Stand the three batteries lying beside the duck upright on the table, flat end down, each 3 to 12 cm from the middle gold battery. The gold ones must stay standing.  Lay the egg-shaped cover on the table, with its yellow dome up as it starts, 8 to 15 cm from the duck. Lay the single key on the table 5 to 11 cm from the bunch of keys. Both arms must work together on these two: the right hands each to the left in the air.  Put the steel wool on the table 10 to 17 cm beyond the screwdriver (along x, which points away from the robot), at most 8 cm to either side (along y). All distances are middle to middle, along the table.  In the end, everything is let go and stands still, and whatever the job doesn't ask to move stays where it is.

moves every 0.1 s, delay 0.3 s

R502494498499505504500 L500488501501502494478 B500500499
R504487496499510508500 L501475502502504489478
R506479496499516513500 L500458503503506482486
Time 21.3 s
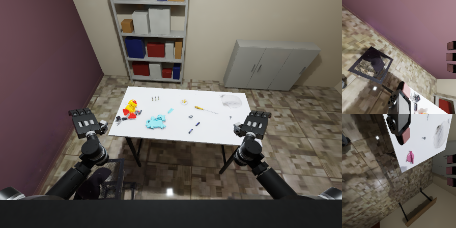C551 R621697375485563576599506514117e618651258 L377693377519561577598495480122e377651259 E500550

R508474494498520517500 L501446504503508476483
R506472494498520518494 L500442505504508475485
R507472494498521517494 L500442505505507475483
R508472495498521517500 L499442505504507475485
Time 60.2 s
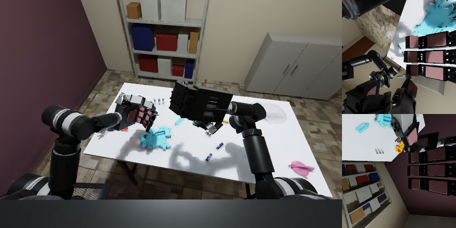C550 R507606352421560488442434548025e585640279 L480630359572477565477403490008e399645277 E500550

R494492527482519500507 L455516496502485519500
R494495528481520500500e492499496 L455517496499485519500
R495496528482520500500e495498501 L456518497496485519500
R498502527484521500507 L457519498494485519500
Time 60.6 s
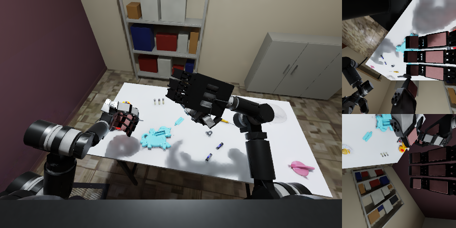C550 R506600357420559492453446570031e581641276 L459636357559492581512402482008e397646277 E500550

R500505526484522501507 L455522497493484519500e507496507
R502510525484521501500e489495500 L455523497491484518500e508496506
R505513524485522501500e488494500 L456525497488484518500
R510518523487523500507 L455524498487483518500
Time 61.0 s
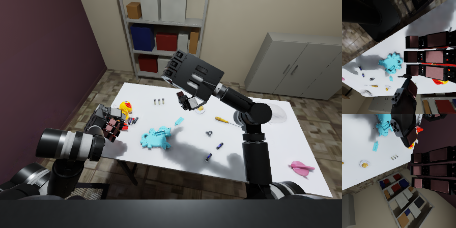C550 R505600370418557502482471594038e575639274 L438645355536514592544410496008e398644281 E500550

R511521520487523502507 L455524498487483518500
R515528516488524503500e476492482 L456524498487484517500e512498500
R519532513489525502500e497502494 L456524498488484517500e515499497
R526536510492526500507 L470520497491488512500
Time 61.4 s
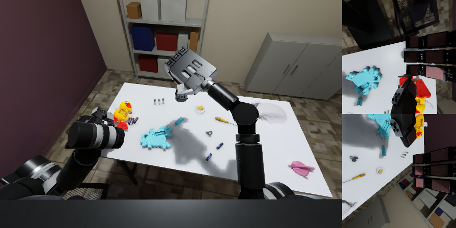C550 R508607381420558517517494598045e566635270 L417657353504539592564428527008e400641285 E500550

R530538507495526500506 L482511499494493508500
R533542500497524501500 L491505499497497504500
R537543495500524500500e505511482 Le507503493
R539545488502523501508e505512476 Le509504491
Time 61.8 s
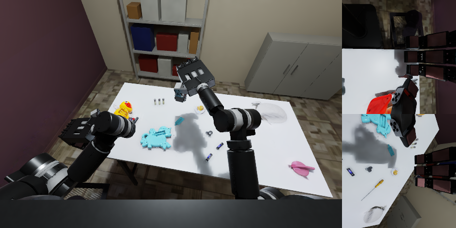C550 R518622386429558539555512583051e560634264 L401666352476551583570449551008e404640286 E500550

R542544485505522500507
R539545477507520501500
R538542472509518501500e534525487
R537540471511516501500e542526495
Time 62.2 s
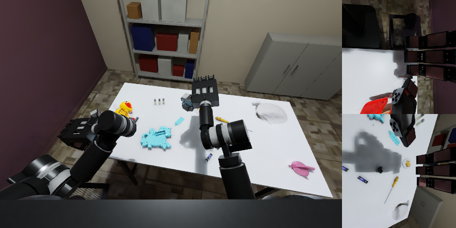C550 R535641383446554564581514557057e563639255 L400666352474551582570452553008e406640285 E500550

R535536473513514500500
R524526479508509499500 Le506502494
R514515487504505499500 Le506502494
R506507494502503501500e509504504
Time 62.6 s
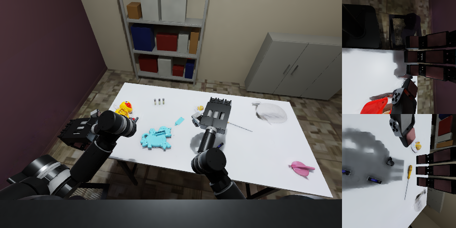C550 R551659372464539585593512534057e573647248 L400666352474551582570452553008e406640284 E500550

R501502499e507503506
hold
hold
hold
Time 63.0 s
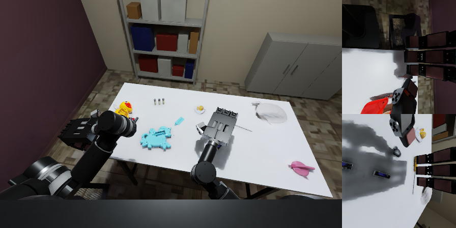C550 R557665367471534589596510527057e578649247 L400667352474552582570452553008e407641283 E500550

hold
hold
L501511501
L501522501
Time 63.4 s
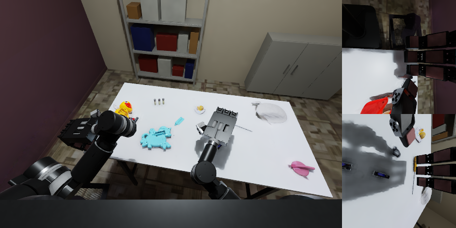C550 R557665367471534589596510528057e578649247 L400666352474551582570452553008e407641283 E500550

L501528500
L502530500
L501521500
L500513499
L500505500500500500525
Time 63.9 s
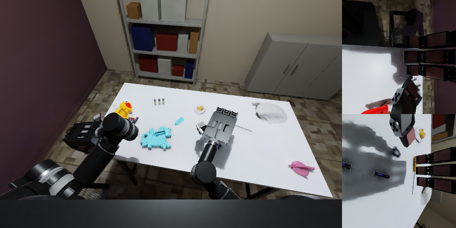C550 R557665367471534589596510528057e578649247 L400676353474551582570451553008e408642281 E500550

L501499500500500500525
L500498500500500500506
L500499500
L500497500
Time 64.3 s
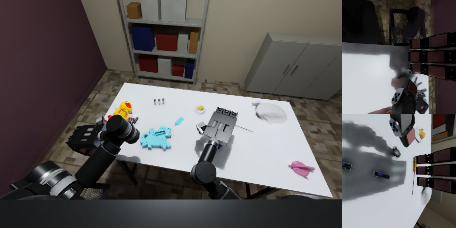C550 R557665367471534589596510528057e578649247 L401681353474552582570452553030e409642280 E500550

L500494500
L500486500
L500478500
L500466501
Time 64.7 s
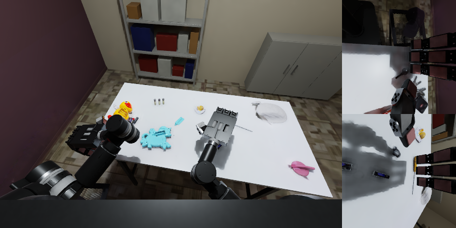C550 R557665367471534589596510528057e578649247 L401679353474552582570452553033e409642280 E500550

L500457501
L500465502
L500475502
L500488501
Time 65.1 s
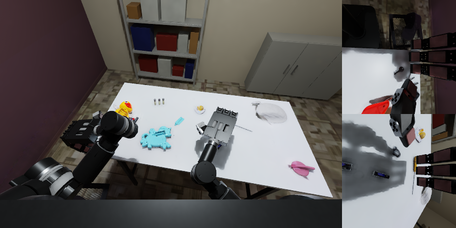C550 R557665367471534589596510528057e578649247 L401667352474552581570452553033e408641283 E500550

L500498501
hold
hold
R498509500500497499500
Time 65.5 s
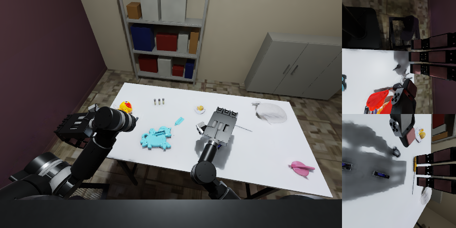C550 R557665367471534589596510528057e578650247 L401658353474551582570452553033e408638287 E500550

R496518501500493499500
R497522501500494500500
R499523501500496500500
R500522501e512504508
R501520500e509502510
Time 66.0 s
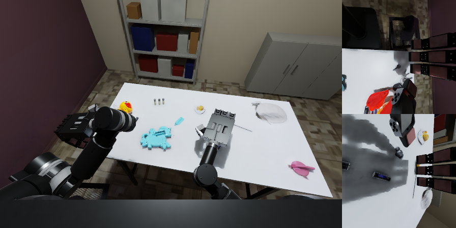C550 R555670367465533588594510534057e582651247 L401658353474551582570452553033e408638287 E500550

R502512502
R504508502
R502504501
hold
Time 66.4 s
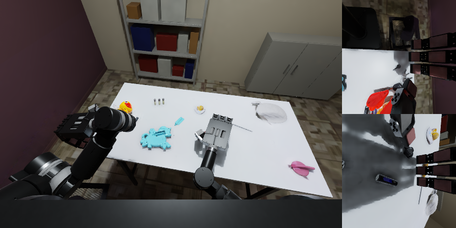C550 R555679368463533587593510536057e585652249 L401658353474551582570452553033e408638287 E500550

hold
hold
R500500500500500500475
R500500500500500500475
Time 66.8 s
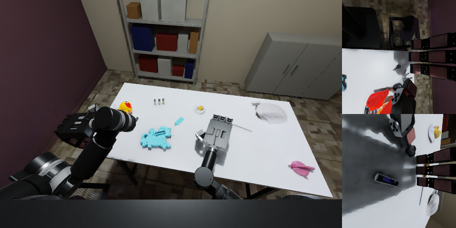C550 R556680368463534587593510536057e586652250 L401658353474551582570452553033e408638287 E500550

hold
hold
hold
hold
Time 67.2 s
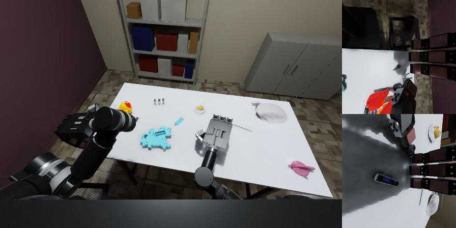C550 R556680368463534587593510536032e586652250 L401658353474551582570452553033e408638287 E500550

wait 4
R499501501500494500500
R498501501500489500500
R500501500500484500500
R499501500500479500500
R501501500500478499500
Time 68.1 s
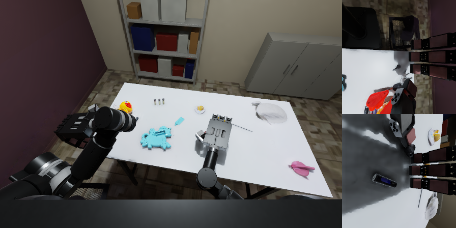C550 R555680369457533584590510542032e591653249 L401658353474551582570452553033e408638287 E500550

R501501501500478499500
R500501500500478500500
R499500500500478500500
R501501501500479499500
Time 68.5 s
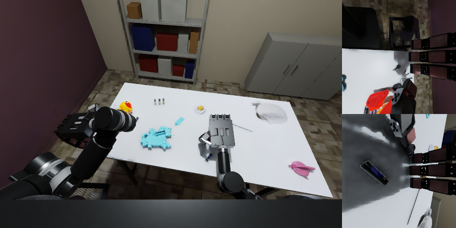C550 R553680369432534565572510569032e612656246 L401658353474551582570452553033e408638287 E500550

R501501502501479499500
R499500502501479499500
R500500502501480498500
R501500502501486498500
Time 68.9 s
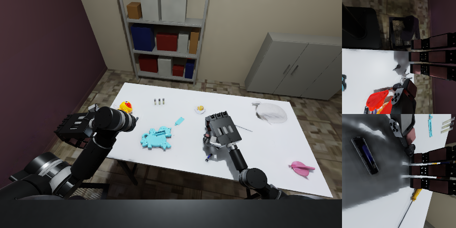C550 R551680368413533538543511590032e634653251 L401658353474551582570452553033e408638287 E500550

R502501502501491498500
R500501501500496499500e503498503
R501500502e495504494
hold
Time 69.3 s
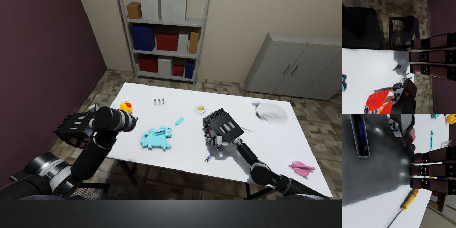C550 R550680368407533514518511598032e649646263 L401658353474551582570452553033e408638287 E500550

hold
hold
hold
R500500499500500500527
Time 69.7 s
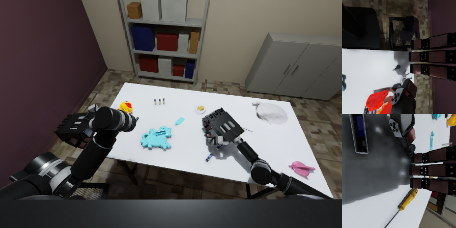C550 R551680369407534513517510598032e649645263 L401658353474551582570452553033e408638287 E500550

R500499498500500500527
R501498498500500500507
R501498498
R500493498e493507486
R500487497e491509482
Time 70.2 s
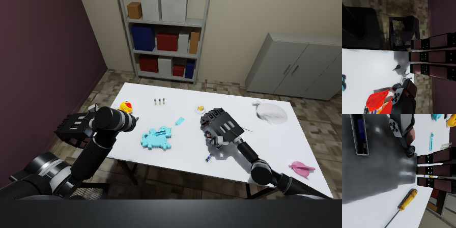C550 R550680368407534512517510598059e649645262 L401658353474551582570452553033e408638287 E500550

R501476497500501501500
R501465499500502502500
R504470497497510508500
R507479494495518513500
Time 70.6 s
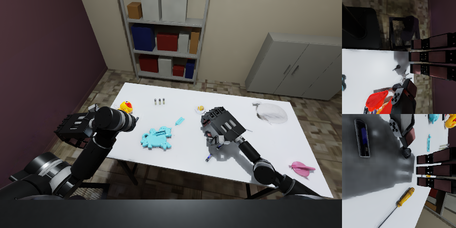C550 R551675367407535513517510598059e644648256 L401658353474551582570452553033e408638287 E500550

R508488494494522512500
R505492496494522508500
R501497500494521499500
R498501503494521490500
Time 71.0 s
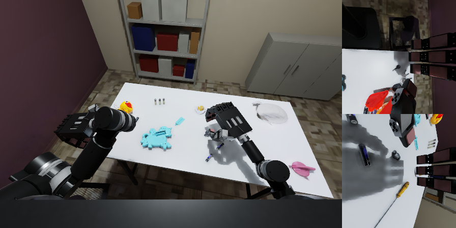C550 R553663366408525529533516593059e613654234 L401658353474551582570452553033e408638287 E500550

R495502505494521487500
R494503507494520486500
R493503508494520485500
R493501508493519485500 L500498499
